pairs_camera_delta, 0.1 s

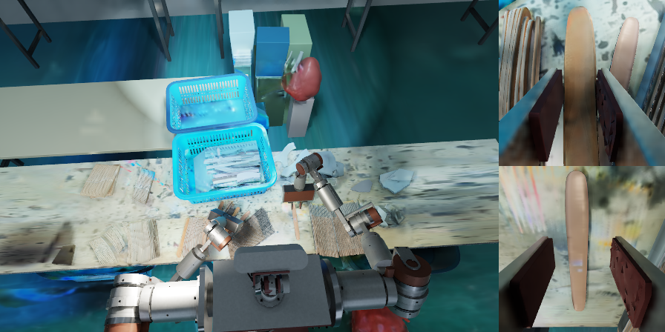R 239 208 1433, 4 67 74, 100 -7 1, 36. L -83 256 1417, 25 3 97, 89 38 -24, 21. Camera 1402, -2 -51 -86

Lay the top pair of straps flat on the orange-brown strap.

R: position x=+0 y=+0 z=+0 rotation rx=+0.0 ry=+0.0 rz=+0.0 grip=+1 | L: position x=+99 y=+45 z=-35 rotation rx=+0.7 ry=+6.9 rz=+11.0 grip=-6
